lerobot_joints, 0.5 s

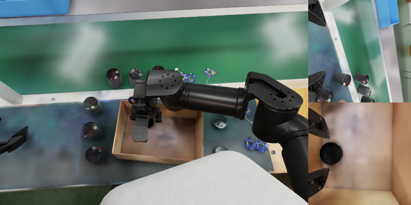R joints -70 -12 95 -79 24 -10 77, 398 42 51, 0 -1 -100, 15 99 -1, 65. L joints 13 17 46 -132 -19 56 -80, 371 463 218, 75 -26 -60, -35 -94 -2, 92. Camera 148 28 861, 38 -2 -93, -7 -100 0
{"right_j1.pos": -70.4, "right_j2.pos": -12.3, "right_j3.pos": 94.9, "right_j4.pos": -79.1, "right_j5.pos": 24.3, "right_j6.pos": -10.4, "right_j7.pos": 76.8, "right_grip.pos": 70, "left_j1.pos": 12.8, "left_j2.pos": 16.5, "left_j3.pos": 46.4, "left_j4.pos": -132.0, "left_j5.pos": -18.5, "left_j6.pos": 55.7, "left_j7.pos": -79.9, "left_grip.pos": 100}

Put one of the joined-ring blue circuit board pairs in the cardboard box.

{"right_j1.pos": -71.0, "right_j2.pos": -14.1, "right_j3.pos": 90.8, "right_j4.pos": -83.7, "right_j5.pos": 23.7, "right_j6.pos": -9.3, "right_j7.pos": 81.7, "right_grip.pos": 69, "left_j1.pos": 12.8, "left_j2.pos": 16.5, "left_j3.pos": 46.4, "left_j4.pos": -132.0, "left_j5.pos": -18.5, "left_j6.pos": 55.7, "left_j7.pos": -79.9, "left_grip.pos": 100}
